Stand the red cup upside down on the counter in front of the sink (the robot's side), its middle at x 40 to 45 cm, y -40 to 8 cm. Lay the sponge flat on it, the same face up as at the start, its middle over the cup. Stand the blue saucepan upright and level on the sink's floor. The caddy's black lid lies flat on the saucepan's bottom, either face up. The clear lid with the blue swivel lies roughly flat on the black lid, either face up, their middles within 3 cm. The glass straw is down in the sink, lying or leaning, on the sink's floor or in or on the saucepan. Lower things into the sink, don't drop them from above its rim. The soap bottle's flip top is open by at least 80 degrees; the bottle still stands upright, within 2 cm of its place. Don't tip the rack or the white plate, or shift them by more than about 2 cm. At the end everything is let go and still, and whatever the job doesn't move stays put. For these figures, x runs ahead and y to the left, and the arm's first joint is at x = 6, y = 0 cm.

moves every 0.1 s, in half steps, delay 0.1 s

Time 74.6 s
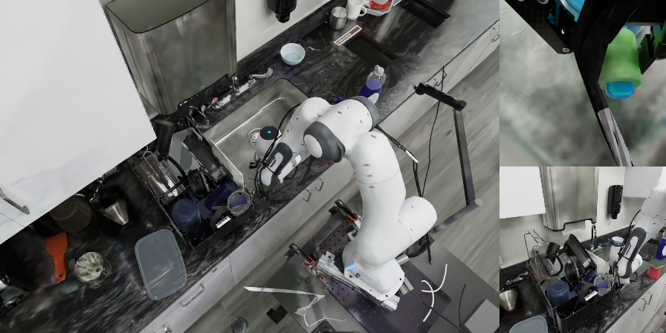C563 R516866421499600497401500516040e560705380

R494514502506496498490
R496514500506496496490
R496514498506496496490
R496514498
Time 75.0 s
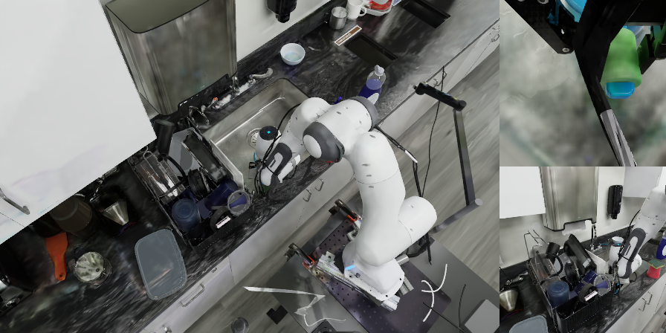C563 R515866422499600498401500515040e559706380

R496512498
R496508500
hold
hold
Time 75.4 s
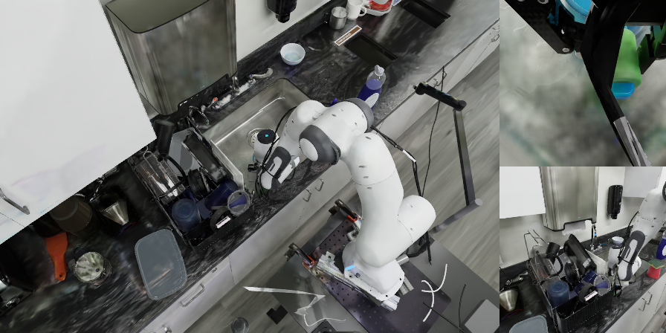C563 R515868421501600500401500514040e557707380

hold
hold
hold
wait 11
R502498498498500500526
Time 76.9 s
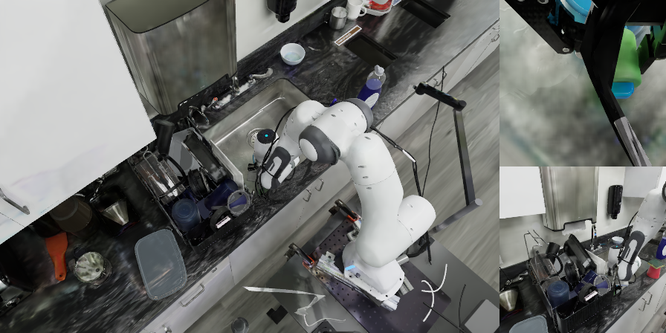C563 R515868422501600500401500514040e557707380

R502498498498500500526
R502498498498500500526
R502498498498500500518
R500488496498500500509
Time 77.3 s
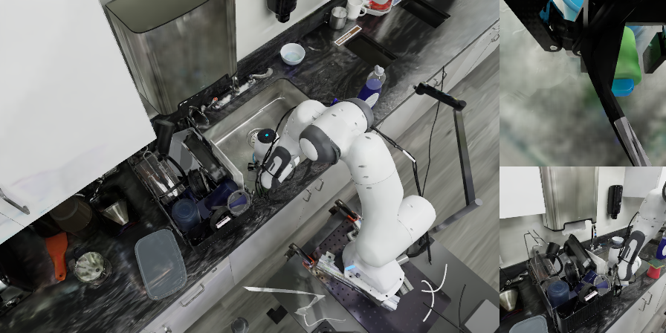C563 R515868422500600500401500515065e557707380

R500480496
R500452496
R502422496
R504380490502494498500
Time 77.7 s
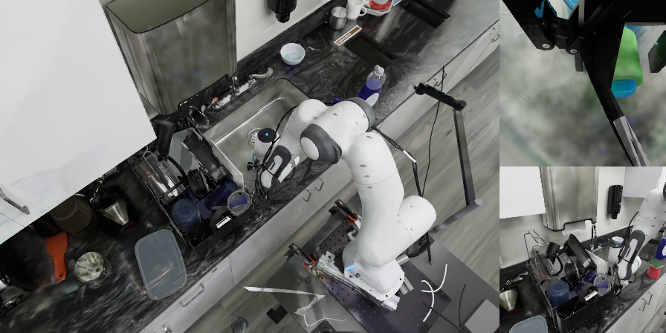C563 R514865422499600500401499515066e559704379

R509344482504492500500
R512314469508484500500
R516298455512478501500
R521290447514474501506
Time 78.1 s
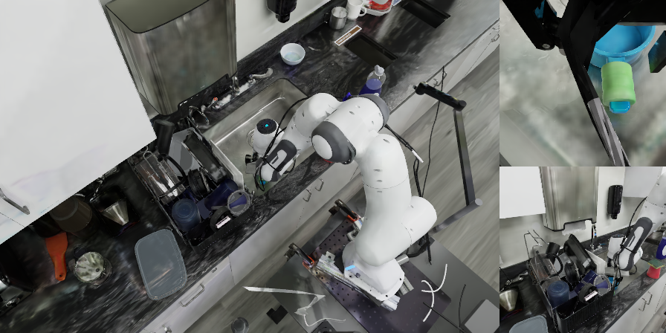C563 R511845422497600503401497510066e566691370

R523290441516474501506
R527290439516472501507
R527294441518472501500
R525300439518474501500
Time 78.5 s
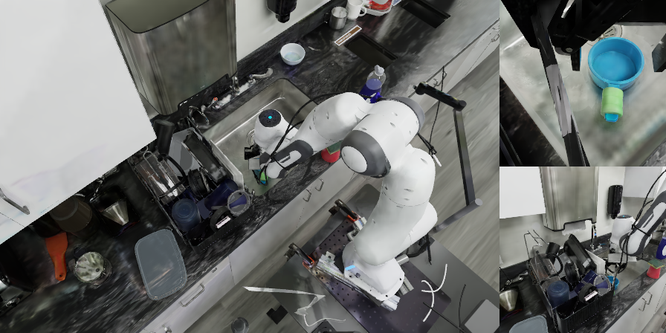C563 R511816417495599511400495495074e578675352

R521306437516474503500
R516318429516474503500
R510328422516474505500
R503344408516474507506
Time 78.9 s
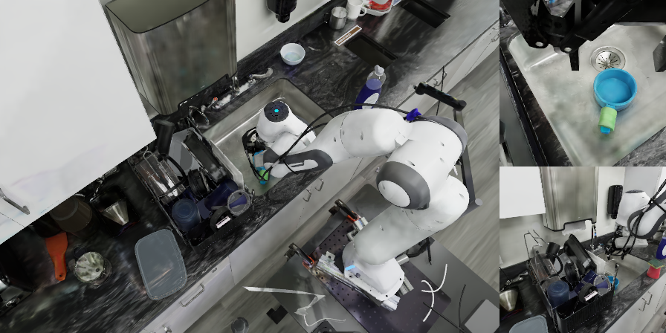C563 R512790411492598520402496482074e591667330

R495356398514474507506
R490374385514474507506
R486386375514472509500
R479408361514472509500
